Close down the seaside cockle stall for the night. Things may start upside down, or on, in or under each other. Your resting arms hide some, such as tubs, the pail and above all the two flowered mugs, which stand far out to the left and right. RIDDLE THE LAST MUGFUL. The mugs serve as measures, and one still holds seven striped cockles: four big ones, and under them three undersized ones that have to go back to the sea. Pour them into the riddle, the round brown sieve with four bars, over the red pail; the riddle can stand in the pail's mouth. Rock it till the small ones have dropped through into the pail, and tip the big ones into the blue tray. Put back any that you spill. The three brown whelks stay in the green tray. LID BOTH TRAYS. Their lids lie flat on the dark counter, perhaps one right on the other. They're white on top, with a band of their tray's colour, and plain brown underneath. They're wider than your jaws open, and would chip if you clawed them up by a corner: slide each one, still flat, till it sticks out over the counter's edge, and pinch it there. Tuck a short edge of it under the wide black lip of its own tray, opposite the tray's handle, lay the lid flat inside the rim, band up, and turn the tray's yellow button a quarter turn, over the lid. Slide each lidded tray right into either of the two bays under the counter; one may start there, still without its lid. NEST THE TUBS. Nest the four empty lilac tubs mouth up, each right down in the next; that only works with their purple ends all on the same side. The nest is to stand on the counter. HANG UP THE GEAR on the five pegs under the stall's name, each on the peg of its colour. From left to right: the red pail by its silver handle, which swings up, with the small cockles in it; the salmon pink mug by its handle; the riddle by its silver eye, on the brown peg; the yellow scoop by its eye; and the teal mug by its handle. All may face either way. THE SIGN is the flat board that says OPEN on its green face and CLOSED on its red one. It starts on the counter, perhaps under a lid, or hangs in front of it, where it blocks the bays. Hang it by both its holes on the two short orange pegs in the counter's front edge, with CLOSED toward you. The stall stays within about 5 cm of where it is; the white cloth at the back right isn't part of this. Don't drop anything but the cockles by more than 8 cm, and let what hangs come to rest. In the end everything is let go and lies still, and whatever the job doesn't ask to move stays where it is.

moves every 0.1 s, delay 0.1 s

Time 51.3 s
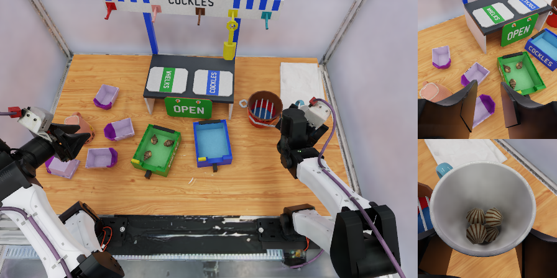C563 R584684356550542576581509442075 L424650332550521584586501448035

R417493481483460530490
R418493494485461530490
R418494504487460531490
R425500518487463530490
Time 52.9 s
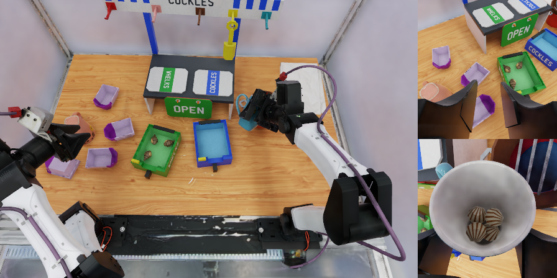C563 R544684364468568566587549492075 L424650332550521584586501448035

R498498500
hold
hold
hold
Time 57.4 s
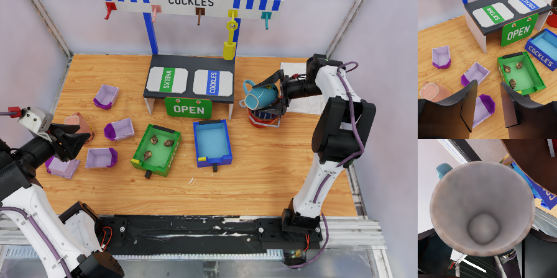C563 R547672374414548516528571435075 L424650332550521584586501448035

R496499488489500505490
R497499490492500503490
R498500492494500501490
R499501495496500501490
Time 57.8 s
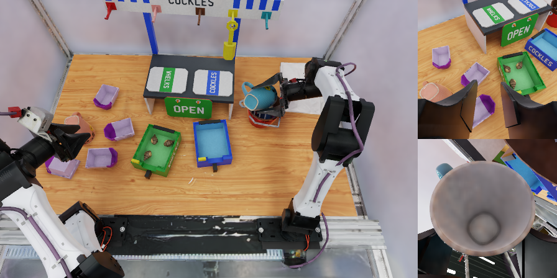C563 R546671372411545512524567430075 L424650332550521584586501448035

R500501497
hold
hold
hold
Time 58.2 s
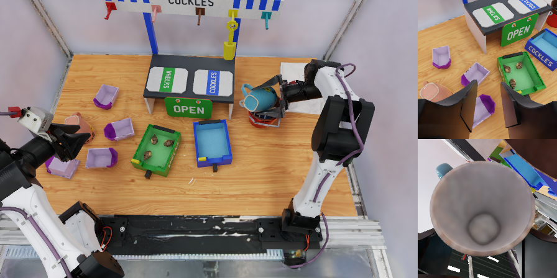C563 R545671370411544511524565428075 L424650332550521584586501448035

hold
R502489508506502497490
R503477515511505496490
R506468527525511492490
R509459537540517487490
R508454537549520484490
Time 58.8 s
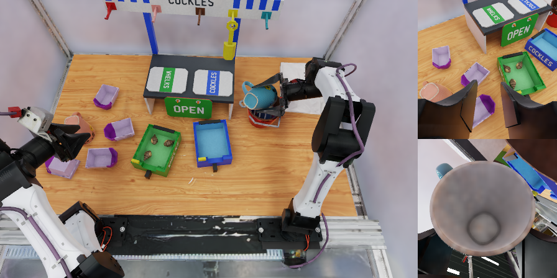C563 R546670373412545517521568430075 L424650332550521584586501448035

R508453538552522483490
R510457541552524483490
R511461543551525484490
R513460544551527484490
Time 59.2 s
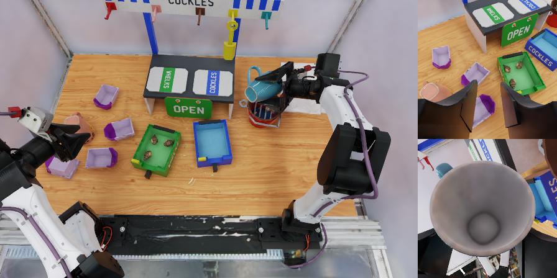C563 R547662376422541547520588457075 L424650332550521584586501448035

R512452543554527484490
R512443541557528484490
R513436539560529484490
R515430537561530485490
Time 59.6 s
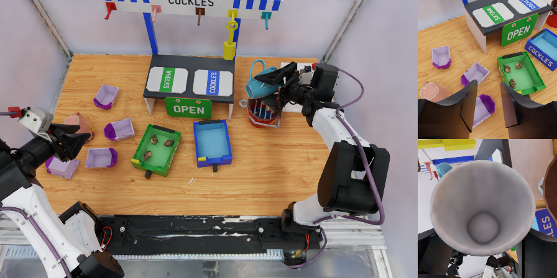C563 R548663381437531571526595483075 L424650332550521584586501448035

R517425534563530486490
R517422530563530487490
R518421526563530487490
R516433530556527489490
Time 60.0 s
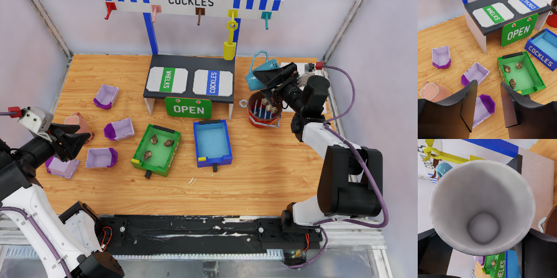C563 R548659387452508587537592513075 L424650332550521584586501448035

R514446533549524492490
R515455534536519496490
R515456533527515499490
R515443524525512501490
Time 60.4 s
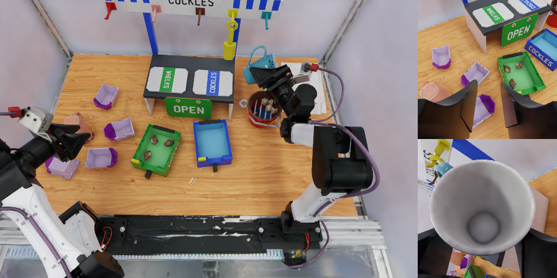C563 R548663395460492591548583528075 L424650332550521584586501448035

R513433517526511501490
R512435510525511502490
R512442507523510502490
R512443507522511502490
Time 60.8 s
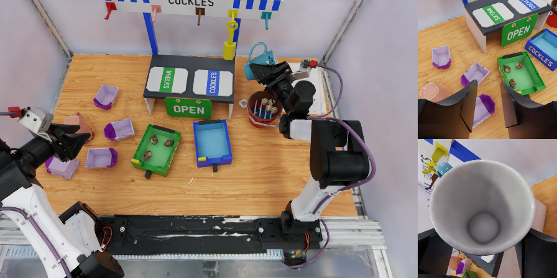C563 R548662399461490592549582530075 L424650332550521584586501448035

R512443507522510502490
R512446506521510502490
R510453503518508502490
R508464500515507502490
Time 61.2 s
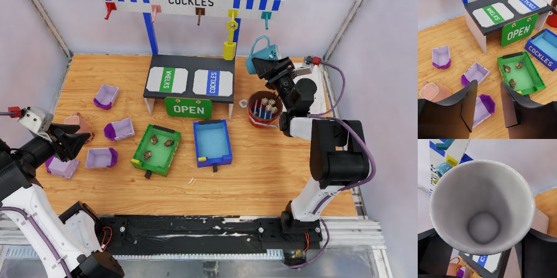C563 R549656401465483592550580534075 L424650332550521584586501448035

R506473498511505501490
R504479497509503501490
R502484497506502501490
R500488497505500500490
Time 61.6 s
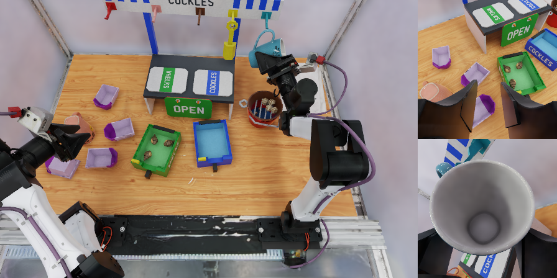C563 R551650402470475592550578538075 L424650332550521584586501448035

R499493498
R499496498
R499499499
hold
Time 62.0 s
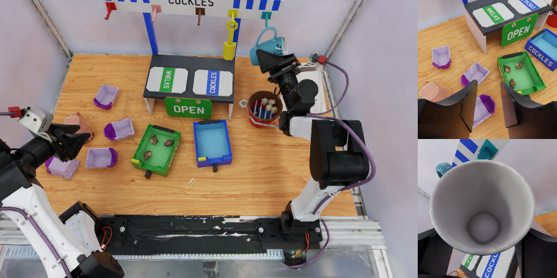C563 R551648401471471591551576540075 L424650332550521584586501448035

R498502499
R499502500
R499503500
R500503500
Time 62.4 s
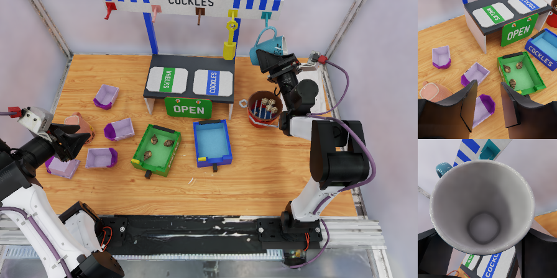C563 R551647401470471591550576541075 L424650332550521584586501448035

R500502500
R500502501
R500502501
R501502501
R503502507498501500490
R504503513
R504502517
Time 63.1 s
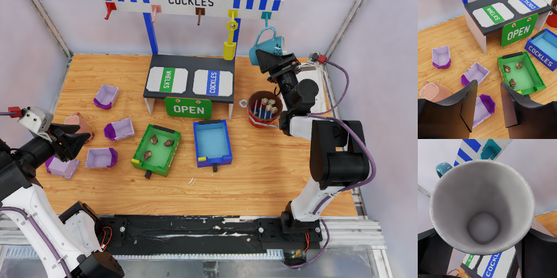C563 R551646401469470590550576542075 L424650332550521584586501448035

R504505520
R503515517496500501490
R503524514493500501490
R504529511492501501490
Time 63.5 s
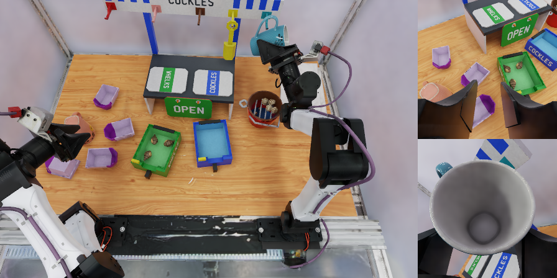C563 R551640404469466589550573546075 L424650332550521584586501448035

R503526508493501501490
R504525513493501501490
R505525518493501501490
R505524522494501501490
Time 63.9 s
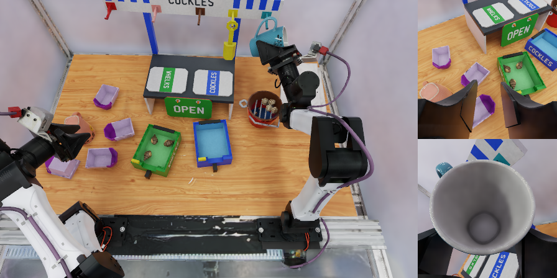C563 R550643406469468589550574544075 L424650332550521584586501448035

R505519521496501501490
R502517516
R499518511
R498518507
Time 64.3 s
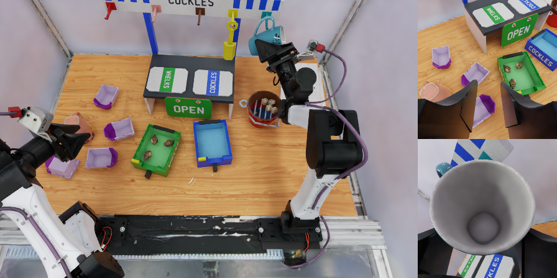C563 R551646411469470590550575543075 L424650332550521584586501448035

R497516505
R498515504
R499515504499501501490
R499514503
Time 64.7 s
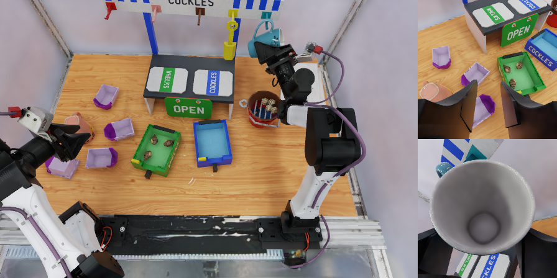C563 R551649412469472591550576541075 L424650332550521584586501448035

R499512502
R499510501
R499508501
R499508501
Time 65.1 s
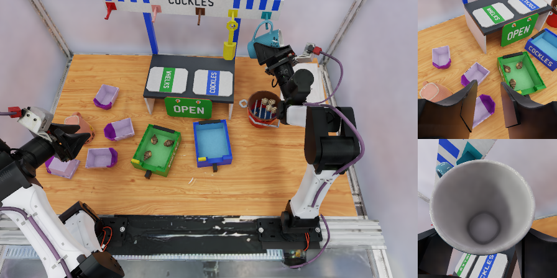C563 R551651412469472591550576541075 L424650332550521584586501448035

R499509501
R499509501
R499509501
R499507500
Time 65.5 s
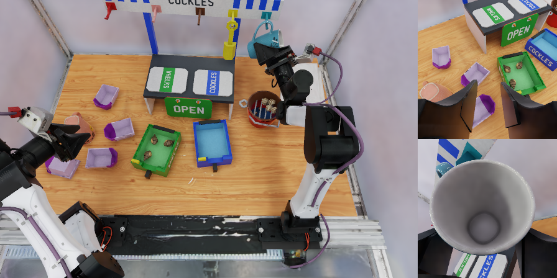C563 R551651412469471591550576541075 L424650332550521584586501448035

R499504499
R500503499
R500503499
R500504499
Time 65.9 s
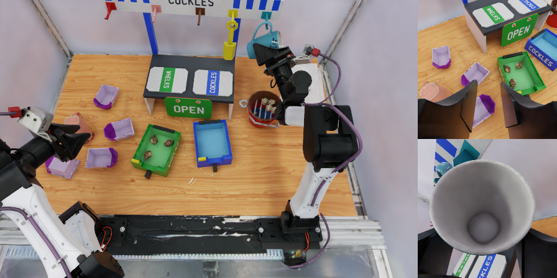C563 R550652412470471591550576541075 L424650332550521584586501448035

R500503499
R500502500
hold
hold
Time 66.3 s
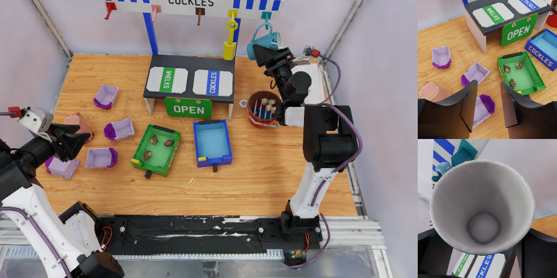C563 R550653412470472591550576540075 L424650332550521584586501448035

hold
R500500500500499500514
R500500500500499500510
R500500500500499500509
hold
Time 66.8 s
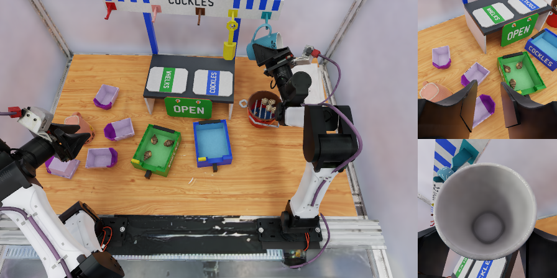C563 R550652412470471591550576541084 L424650332550521584586501448035

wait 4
R503502490501500499500
R506501479503499499500
R509506467
R512508460
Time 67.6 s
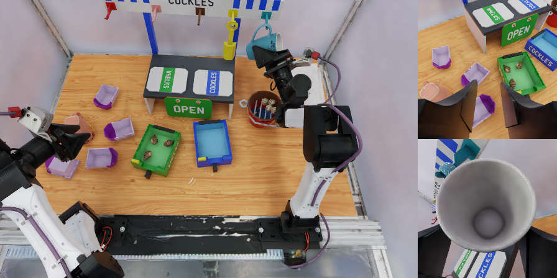C563 R550654410469470590550576542084 L424650332550521584586501448035

R515505462500501500500
R514502468500502500500
R509499479
R505500488
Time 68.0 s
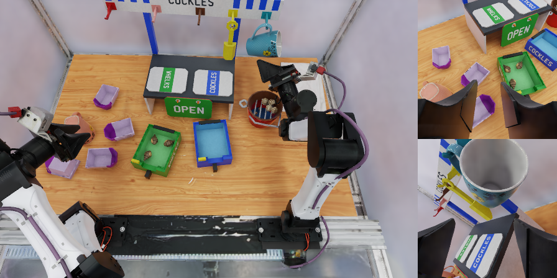C563 R554657400470471591550576541084 L424650332550521584586501448035

R500519490489498490460
R496539488478496479460
R494548479471494468460
R493553472468493461478
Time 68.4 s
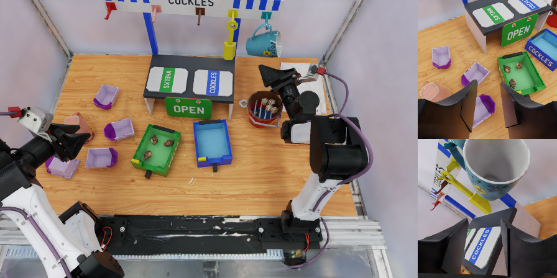C563 R553659397465478591555573539044 L424650332550521584586501448035

R494555466467492457483
R496558463465492455493
R497554464466492454500
R498548462467492453500
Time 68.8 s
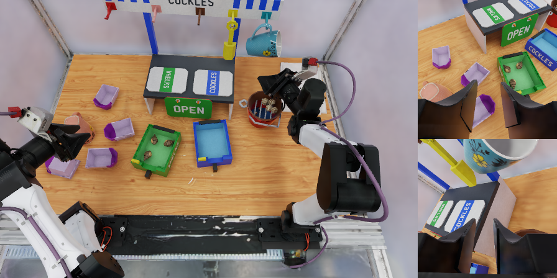C563 R553664390459510591578555529025 L424650332550521584586501448035

R499543460468492452500
R504541458469493451500
R508539457469494450500
R511536455469495450500
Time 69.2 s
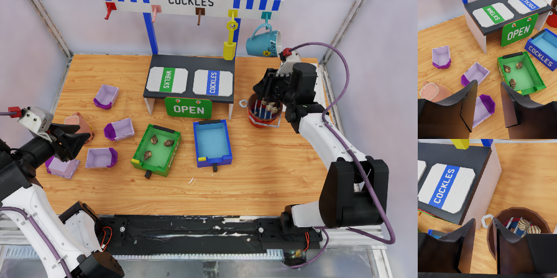C563 R549669384463543582592525529025 L424650332550521584586501448035

R512533455470495450500
R514533456470496450500
R514535458469496450500
R514532459470496450500
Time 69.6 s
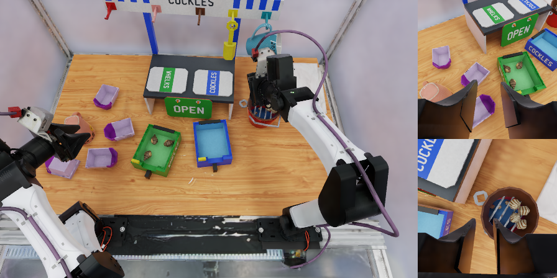C563 R545672377481568571594492533025 L424650332550521584586501448035

R511530468474495455500
R509528475478494460500
R513530485483497472500
R517531492487499482500
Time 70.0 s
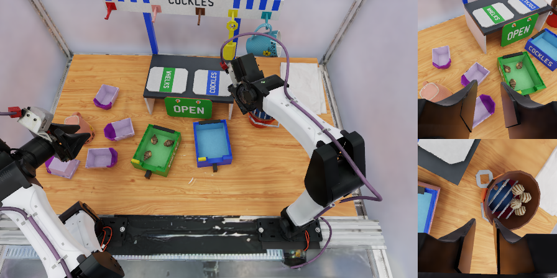C563 R541680373503582557584467543025 L424650332550521584586501448035

R519521492491500488500
R517512492493500491500
R516507491495501492500
R515507491495501493500
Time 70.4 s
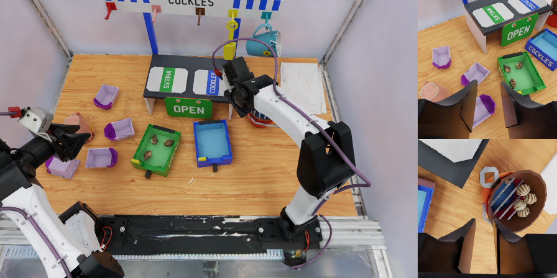C563 R541685373507584553580463547025 L424650332550521584586501448035

R515507491495501493500
R515507491495501493500
R514507491495501494500
R511507490495501495500
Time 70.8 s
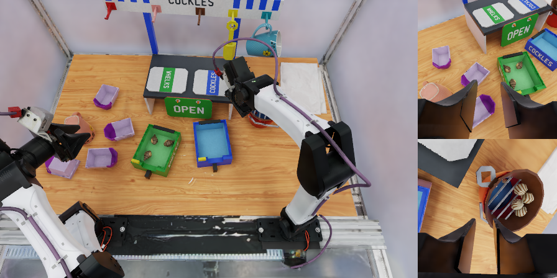C563 R543684374509584554580461546025 L424650332550521584586501448035

R508507490495500496500
R505506492496500497500
R502504495497500499500
R500502498
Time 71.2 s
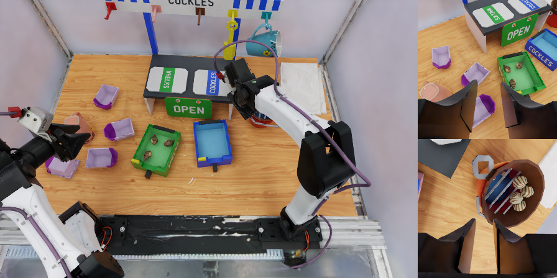C563 R546686371513585550578460547025 L424650332550521584586501448035

hold
R498499501
R498499501
R498499501
R498499501
R498499501
R498499501
R498499501
R498499501
R498499501
R498499501
R498499501
R499499501
R499505508501499501500
R499511515
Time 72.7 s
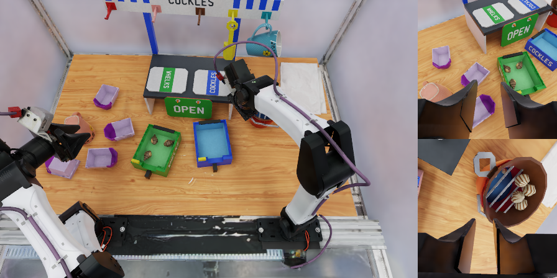C563 R546686371514586549578460548025 L424650332550521584586501448035

R501518518
R502520519
R503515516
R503512511502499500500
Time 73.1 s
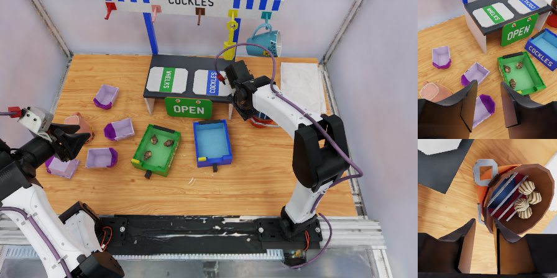C563 R546692374514587548579461548025 L424650332550521584586501448035

R502509506
R501507504
R501505503
R501503503
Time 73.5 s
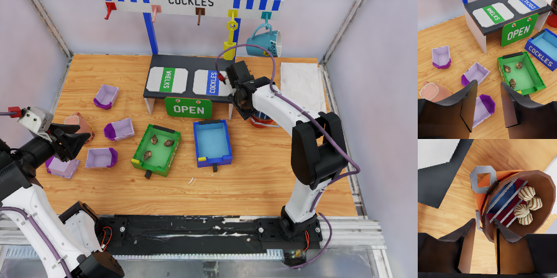C563 R547694375514587548579461547025 L424650332550521584586501448035

R501503502
R501503502
R501502501500499499475
R500501501500499499475
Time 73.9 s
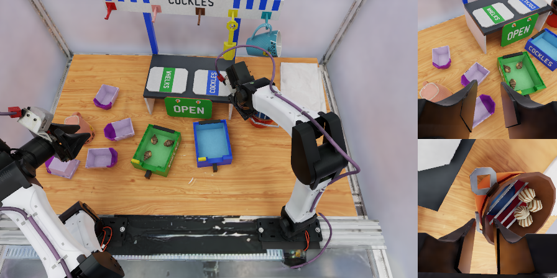C563 R547694376514586549579461548020 L424650332550521584586501448035

R500500500500499500484
hold
hold
hold
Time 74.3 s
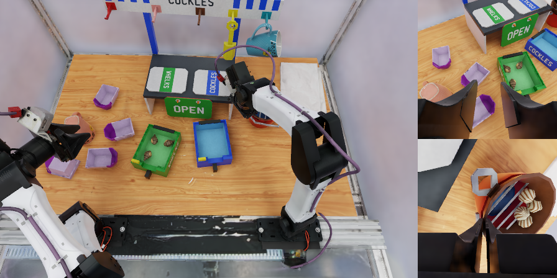C563 R547695376513586549578461548004 L424650332550521584586501448035

R500491501502500499496
R500482503503501499496
R498472506512501498496
R497462509521502498496
R497463503527501496496
R497465498530501495496
R497471496527501495496
R497477497523501496496
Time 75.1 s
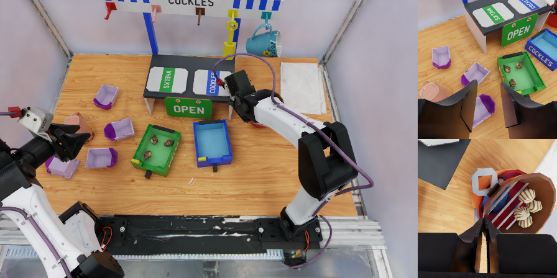C563 R547692373515578561576451543004 L424650332550521584586501448035

R499479502517502498496
R499480504513502499496
R499478506510503500496
R499479505508502500496
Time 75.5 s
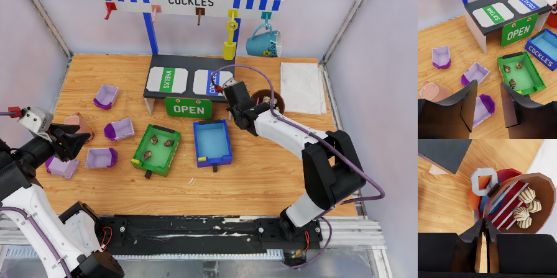C563 R547692372517570569575445538004 L424650332550521584586501448035

R499481503507502500496
R499481503507502500496
R498482503506502500496
R499486503505502501496
